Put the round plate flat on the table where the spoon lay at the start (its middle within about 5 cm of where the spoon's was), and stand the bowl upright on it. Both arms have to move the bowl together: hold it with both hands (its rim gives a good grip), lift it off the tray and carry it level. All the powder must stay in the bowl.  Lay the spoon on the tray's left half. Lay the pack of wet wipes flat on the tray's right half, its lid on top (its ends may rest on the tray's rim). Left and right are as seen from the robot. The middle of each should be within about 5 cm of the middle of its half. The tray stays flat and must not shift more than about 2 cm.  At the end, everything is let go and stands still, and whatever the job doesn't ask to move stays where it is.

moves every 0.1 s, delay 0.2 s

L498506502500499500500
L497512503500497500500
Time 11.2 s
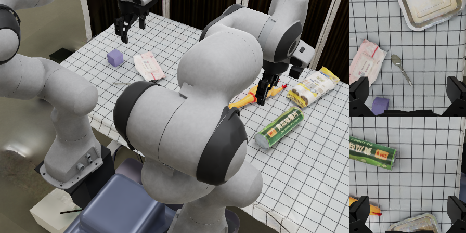C550 R569698445501600501446501416085e503614345 L466696513501600502443503418085e398614414

L493529509500493500460
L491541513500491500460
L487555517499489500460
L486560519499487500460
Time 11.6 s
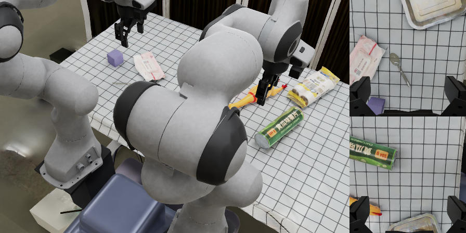C550 R569698445501600501446501416085e503614345 L464704515501600502449502414077e400613416

L485563520500486500469
L486563520500486501480
L486562519500487501489
L486561521500487500500
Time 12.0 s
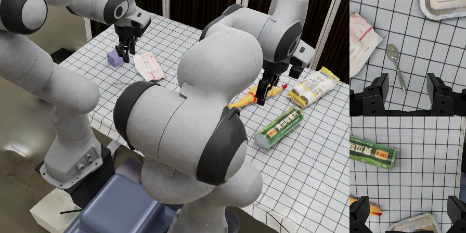C550 R569698445501600501446501416085e503614345 L458729522501600501467501406038e410608431

L487554518500488500500
L489546515500490500500
L495528511500493500500
L497518507500496500500
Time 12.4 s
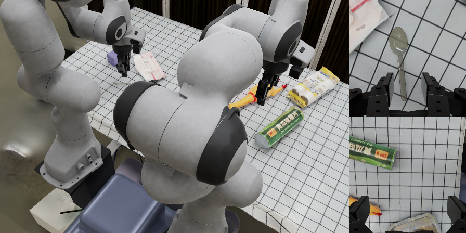C550 R569698445501600501446501416085e503614345 L451754529500600500485500401032e422606455

L499506503
L500502502
hold
hold
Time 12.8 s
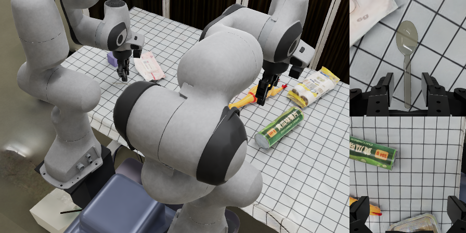C550 R569698445501600501446501416085e503614345 L450760531500600500490500401032e426609465

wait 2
L501506500
L502512500
L503519500
L504521500
L503516500
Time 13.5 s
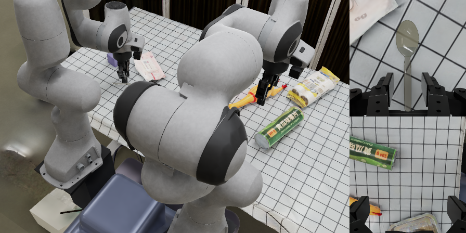C550 R569698445501600501446501416085e503614345 L450763531500600500490500400032e427610468

L502511500
L501504501
hold
L501500500500500500468
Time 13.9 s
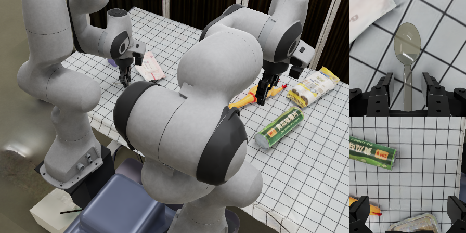C550 R569698445501600501446501416085e503614345 L451769531500600500490500400032e430612475

L501500500500500500468
L501500500500500500471
L501500500500500500481
L501500500500500500491
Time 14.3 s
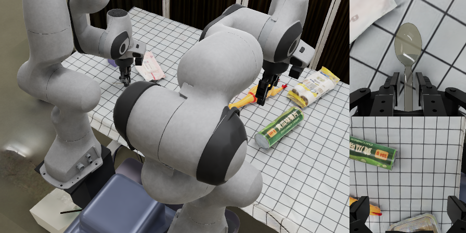C550 R569698445501600501446501416085e503614345 L451770531500600500490500400009e431613475

L500500499500500500491
L500496499500500500491
L500491500
L500481499
L499474499
L498478499
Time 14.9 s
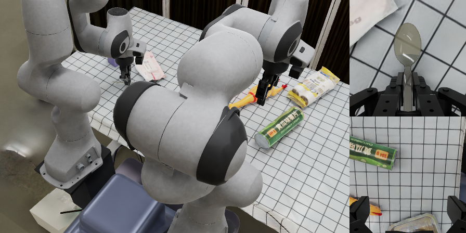C550 R569698445501600501446501416085e503614345 L452767531500600500490500400008e430612473

L498486499
L499496499
hold
hold
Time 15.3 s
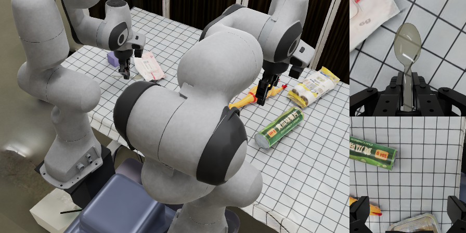C550 R569698445501600501446501416085e503614345 L452760531500600500490500400008e426609465

hold
hold
L501497495500496500491
L504494491500493500491
L512493479499484500491
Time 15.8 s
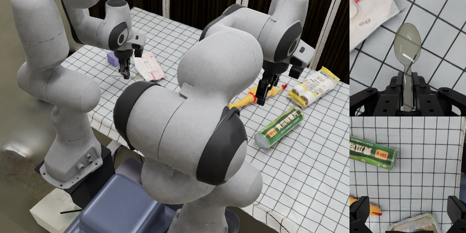C550 R569698445501600501446501416085e503614345 L451760531500600500491500400008e426608464

L517495470499475500491
L523497460498469500491
L524498456498465499491
L525498455498464500491
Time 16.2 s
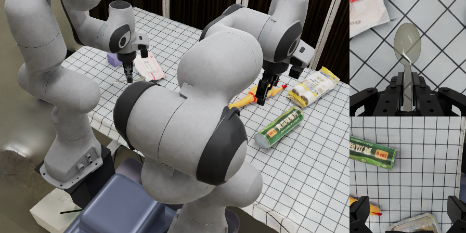C550 R569698445501600501446501416085e503614345 L456758521500600498521498402008e424607457

L525499455498464500491
L526501456497464501491
L526502455497464501491
L525504457497465501491
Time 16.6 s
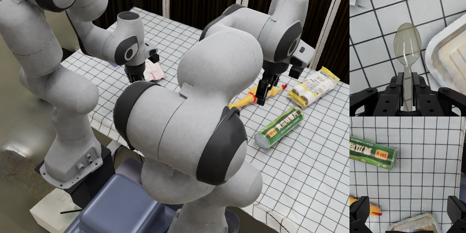C550 R569698445501600501446501416085e503614345 L468757500502600495574495433008e424606447

L523505459498466501491
L515515473499478501491
L510524484500490501491
L504524496499495500491
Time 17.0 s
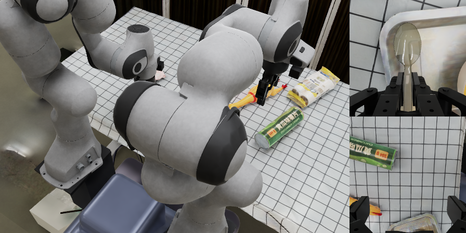C550 R569698445501600501446501416085e503614345 L476759485503600492595495470008e426606443

L503515499
L502504501500500499514
L500502501501500500512
L500502500501500500512
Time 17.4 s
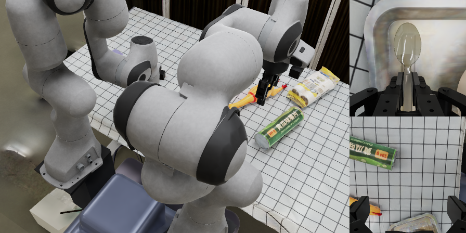C550 R569698445501600501446501416085e503614345 L478767483503600492597495477008e434607452

hold
hold
hold
hold
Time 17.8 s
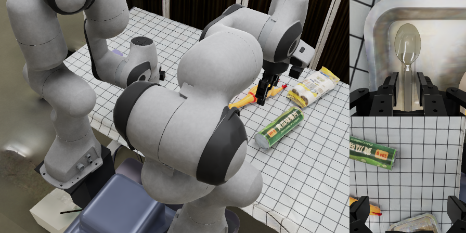C550 R569698445501600501446501416085e503614345 L478767483503600492597495477021e434608452

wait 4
L500493501
L500486502
L503469504
L506457506
L527461517
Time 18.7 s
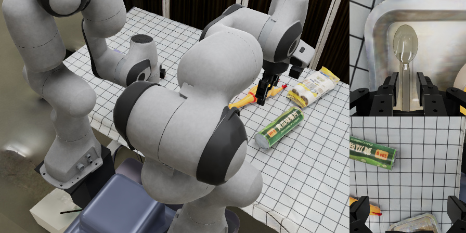C550 R569698445501600501446501416085e503614345 L478761483504600493597495477021e430607447

L546473527501500501500
L559492535500499502509
L558500536500499502509
L557501535501499502507
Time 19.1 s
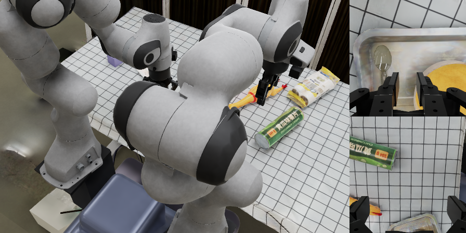C550 R569698445501600501446501416085e503614345 L492749491504600494597495477022e426606442

L558500535502499502500
L557499536502499502500
L557499537
L557500537502499502500
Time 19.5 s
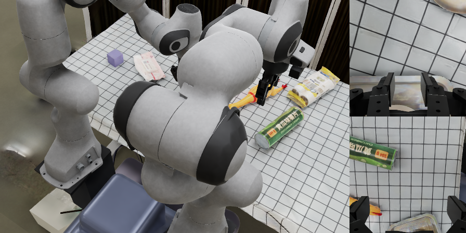C550 R569698445501600501446501416085e503614345 L517750505503600496597496478030e440611462

L557500536502499502500
L557501537503499502500
L556503538502499502500
L546515532
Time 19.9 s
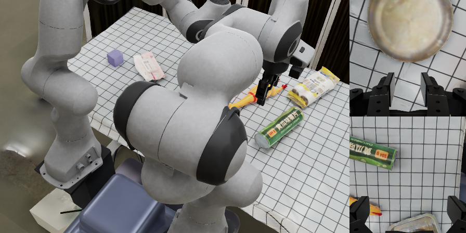C550 R569698445501600501446501416085e503614345 L541750519502600498598497478030e452621477

L535524525
L516524515
L505516509
L498504503
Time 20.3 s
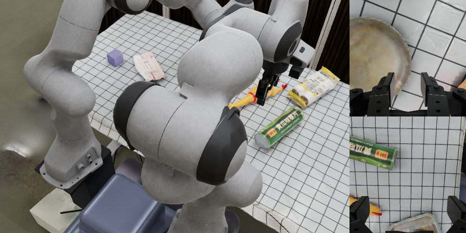C550 R569698445501600501446501416085e503614345 L559758529501600498598498479030e465635486

L498500503
L498499503
L498499504
L498498504
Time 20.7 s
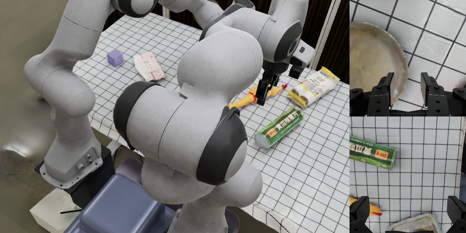C550 R569698445501600501446501416085e503614345 L560760530501600498598499479030e467638487

L499498502
hold
hold
hold
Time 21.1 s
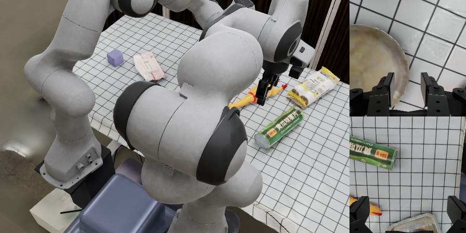C550 R569698445501600501446501416085e503614345 L560760531501600499598499479030e467638487

hold
L499506500501500501500
L499511499
L499519498
L500521499501499500500
L500516500
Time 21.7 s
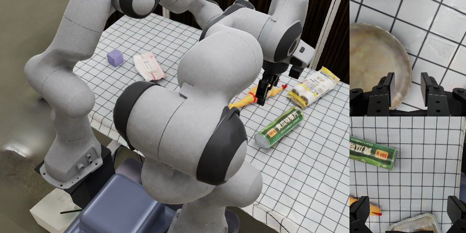C550 R569698445501600501446501416085e503614345 L559763530499600500598501479030e468639487

L502510500
L502503500
L501502502
L501501501500500500470
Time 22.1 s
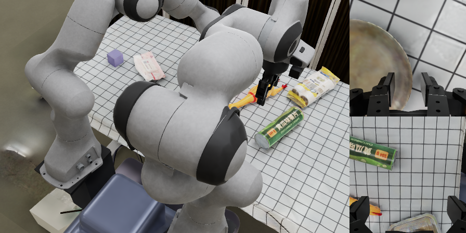C550 R569698445501600501446501416085e503614345 L559769530499600501598501480030e470642488

L501501500500500500470
L501501500500500500473
L501500500500500500483
L500501500500500500491
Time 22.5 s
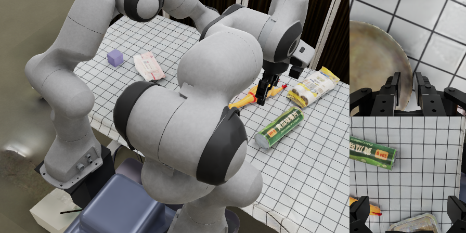C550 R569698445501600501446501416085e503614345 L559769530499600501598501480009e470642488

L500501500500500499491
L500496500500500499491
L500490500
L500475500
L499462499
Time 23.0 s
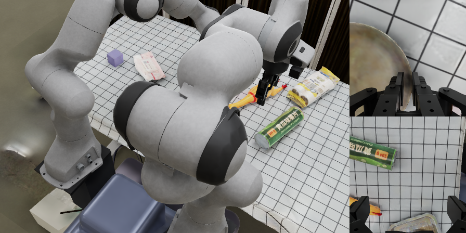C550 R569698445501600501446501416085e503614345 L559768530499600501598501480009e469641488

L498457498
L498460498499501501494
L498474499499501500495
L499482499
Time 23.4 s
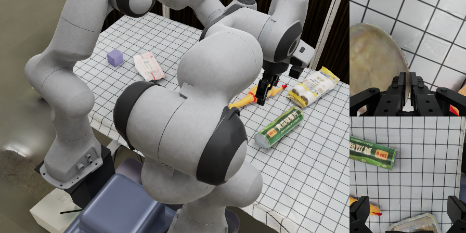C550 R569698445501600501446501416085e503614345 L559754530500600502598501480005e466635485

L499493499
L499497498
L499498498
L499498499
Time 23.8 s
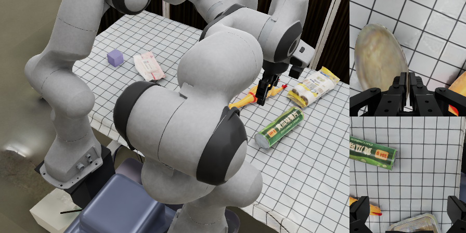C550 R569698445501600501446501416085e503614345 L559748531500600501598500480003e464632483

L499498499
L499498499
L499498499
hold
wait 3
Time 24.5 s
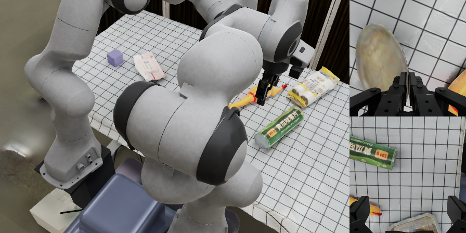C550 R569698445501600501446501416085e503614345 L559748530500600501598500479003e463631483

L498494500
L497488499
L481481498
L467479496
L450483495
L447488494
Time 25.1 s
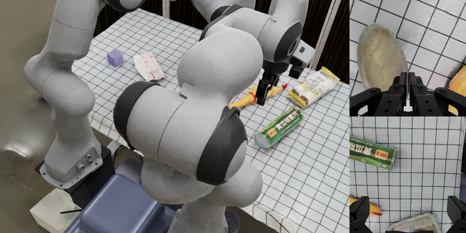C550 R569698445501600501446501416085e503614345 L554742530499600501598501479003e460627480

L445494493
L446495493
L445496494
L445498494
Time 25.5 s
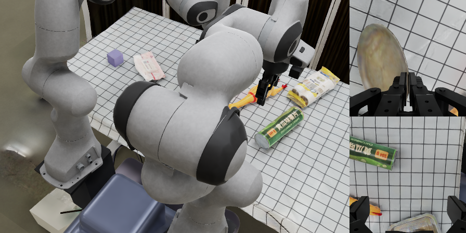C550 R569698445501600501446501416085e503614345 L532738528499600500598501479003e446616471

L445500494
L445500494
L445501494
L445502495
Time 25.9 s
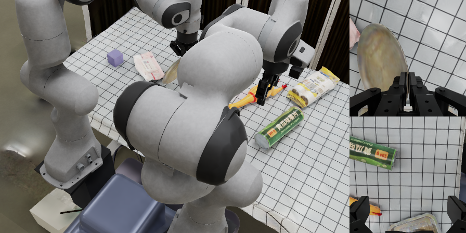C550 R569698445501600501446501416085e503614345 L508737525499600500598501479003e435609460

L446504494
L446505495
L447509495
L447514495500500500497
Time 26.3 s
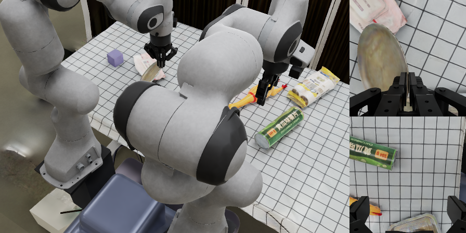C550 R569698445501600501446501416085e503614345 L482738522499600500598501479003e425606449

L460524496
L472530498
L489533501
L497531503
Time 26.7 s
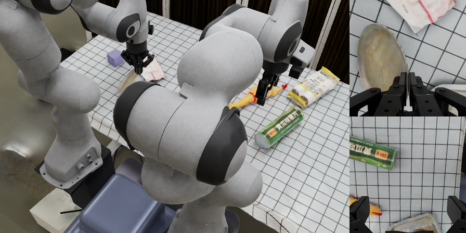C550 R569698445501600501446501416085e503614345 L464747520499600500598501480003e422606447

L501531502
L500532501
L500529501
L500525502
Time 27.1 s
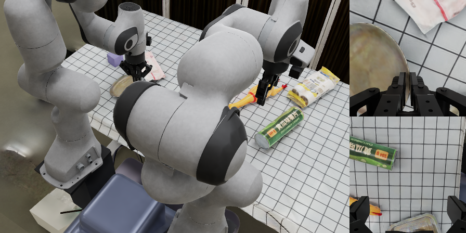C550 R569698445501600501446501416085e503614345 L463758520499600500598501479005e427607458

L500517502
L499512502
L500505502500499500520
L500503502500499500520
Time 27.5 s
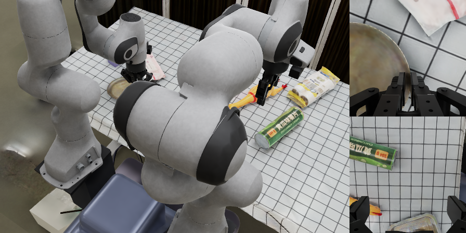C550 R569698445501600501446501416085e503614345 L463767520499600500598501479006e431610468

L501502501500500500519
L501501501500500500510
hold
hold
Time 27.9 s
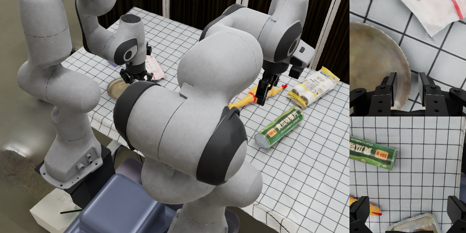C550 R569698445501600501446501416085e503614345 L463768520499600500598501480025e432611470

hold
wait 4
R496504502500497501500 L500497500
R492508503500493501500 L500493500
R481519508501485502500 L502485497500501499500
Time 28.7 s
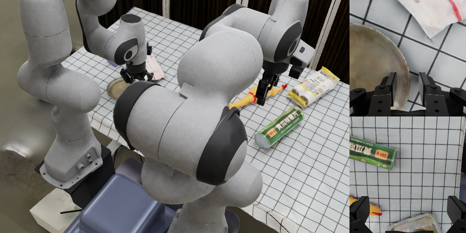C550 R568698445501600501447501415085e503614345 L463768520499600500598501480026e432611469

R473527511502479503500 L504480492499503499500
R464537515503473505460 L512480479497507497500
R461541516504468505460 L520483471495509496500
R458543518505467505460 L527485463495511494500
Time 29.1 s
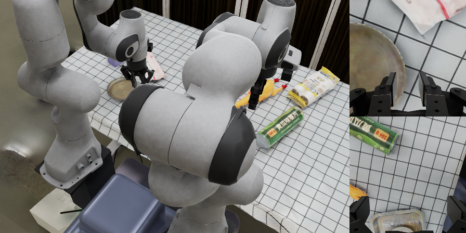C550 R559706448498600502471501404083e507613344 L465762519501600499597499476026e430609463

R458543518506467505460 L528485462495512494500
R458542518506467504463 L527485461495512494500
R459542518507467504472 L527486461495513494500
R458542518508467504481 L526487464496512493500
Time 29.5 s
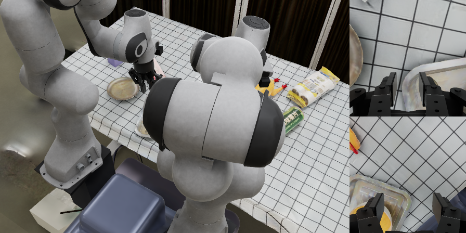C550 R542724455490599505521507402049e517610349 L476756504507599492591490461026e427606451

R458542518508468504490 L523488466496511493500
R465537515507473503500 L518491473497509495500
R469531514507477503500 L515492478497507496500
R481519510505484502500 L510495487498504497500
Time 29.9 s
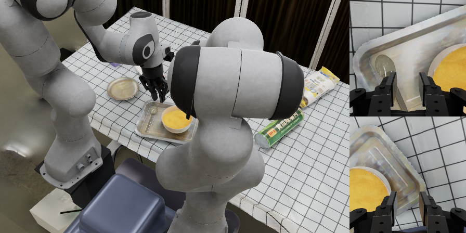C550 R522743462481598509567519428026e526606368 L488751488514598484581479445026e423606443

R488512507503491501500 L507496491499502497500
R496505503501496501500 L502498496
R499502501 L500499498
hold
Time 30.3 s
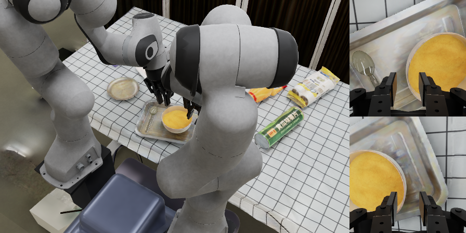C550 R516749465478597510578524442026e527606379 L491749484517597482578476443026e422606441

hold
hold
hold
hold
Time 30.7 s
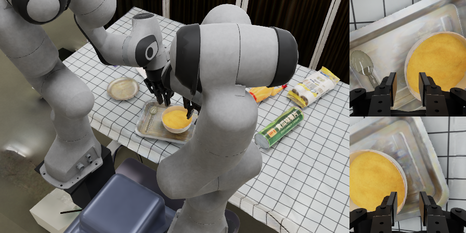C550 R517749465477597510578524442026e527606380 L491749484517597482578476442026e421606441

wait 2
R497507501 L500507498
R494514502 L500514497500501501500
R493519504 L501520497
R494519504 L503519497
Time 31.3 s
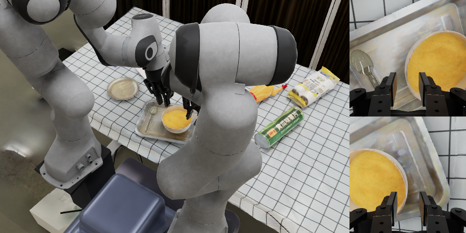C550 R516751465477597510577524442026e526606382 L490750484517597482578475442026e422606442

R496514504 L504514498
R498511502 L503511498
R499505501500501499474 L503506499500500500474
R500502500500501499474 L502503500500500500474
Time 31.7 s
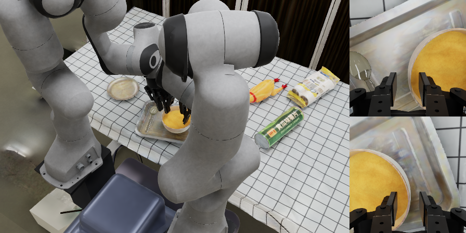C550 R513758466477597510578524442026e521607393 L491758483516597482578476442026e429606448

R500500500500500500477 L502500500500500500477
R501500500500500500486 L501500500500500500487
R501500500500500500494 L500501500500500500494
R501500500500500500494 L500501500500500500494
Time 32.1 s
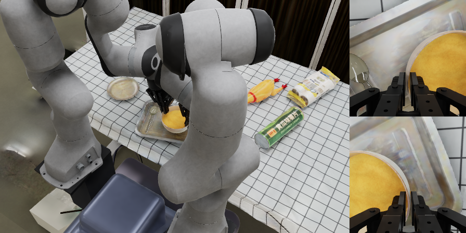C550 R513759466478597510577524441006e520608394 L491758483516597481578476442006e430607449

R501500500500500500494 L500501500500500500494
hold
R501497500 L500498500
R501494500 L500495500
R501486500 L499487500
R499480499 L498481500
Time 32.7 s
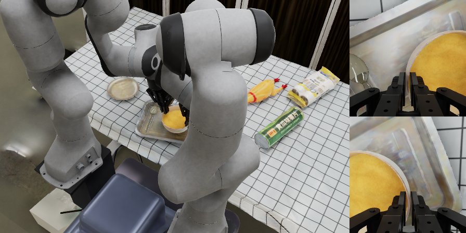C550 R513759466478597510578523441006e521608393 L491758483516597482578476442006e430607448

R499480499 L498481500
R499485499 L498486500
R499493500 L498494500
R499497500 L498498500
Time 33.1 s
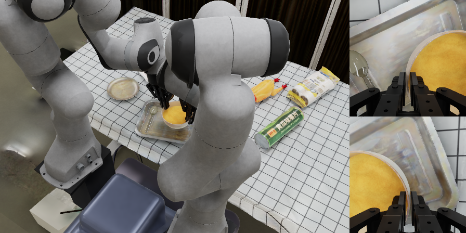C550 R514752466478597510577524441006e525606386 L492751483517597481577476442006e424606443

L498500500
hold
hold
hold
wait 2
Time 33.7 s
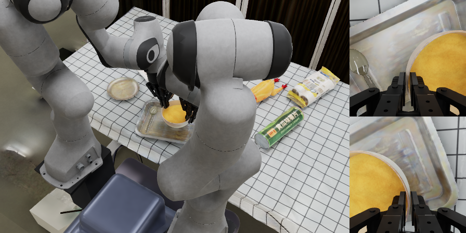C550 R513751466478597510577524441006e525606384 L492751483516597481577476442006e422606442

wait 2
R496497504 L494497504
R491494508 L490494508
R478493520 L477493520
R469494528 L468494528
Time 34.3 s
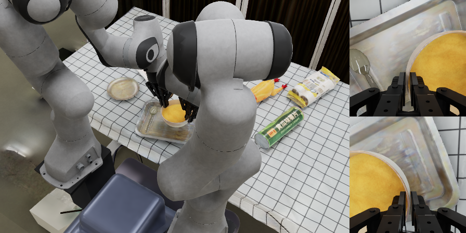C550 R512750468478597510578524441006e524606385 L490749484516597482578476442006e421606441

R461497535 L460497535
R461499536 L460498536
R462501535 L461499536
R462501536 L461500536
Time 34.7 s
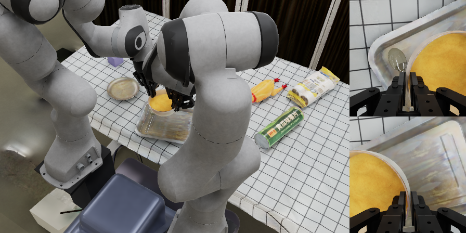C550 R497747481478597510578524442006e519608392 L475747497516597482578476442005e417606440

R462502535 L461501536
R462503536 L461501536
R462503536 L461501536
R462504536 L461502536
